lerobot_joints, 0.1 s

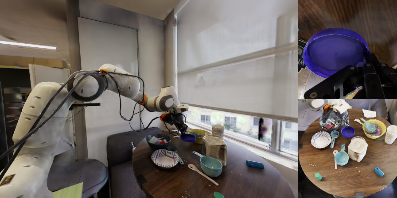R joints 6 18 0 -99 -9 137 19, 730 69 107, 36 -5 -93, 10 99 -1, 4. Camera 214 -458 403, 44 90 -8, 90 -44 -2
{"j1.pos": 6.3, "j2.pos": 18.1, "j3.pos": 0.3, "j4.pos": -98.6, "j5.pos": -8.9, "j6.pos": 137.3, "j7.pos": 18.9, "grip.pos": 4}

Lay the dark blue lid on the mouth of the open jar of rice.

{"j1.pos": 4.8, "j2.pos": 19.8, "j3.pos": 0.9, "j4.pos": -84.3, "j5.pos": -6.0, "j6.pos": 124.5, "j7.pos": 14.0, "grip.pos": 0}
